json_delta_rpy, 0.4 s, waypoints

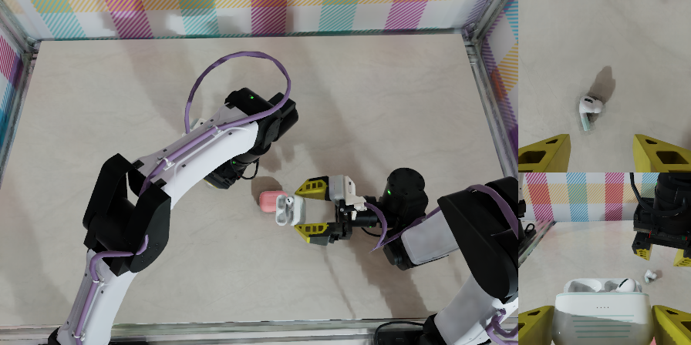R 243 -79 107, 9 99 -7, 100 -9 0, 60. L 359 75 62, 18 40 -90, 88 -48 -4, 39. Camera -6 2 812, 42 -1 -91, -3 -100 -1

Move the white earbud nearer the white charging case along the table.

{"right": {"position": {"x": 0.1, "y": 0.2, "z": 0.0}, "rotation": {"roll": 0.1, "pitch": 0.1, "yaw": 0.0}, "grip": 0.20}, "left": {"position": {"x": -8.2, "y": 15.7, "z": 26.4}, "rotation": {"roll": -5.4, "pitch": 14.8, "yaw": -18.3}, "grip": 0.43}}
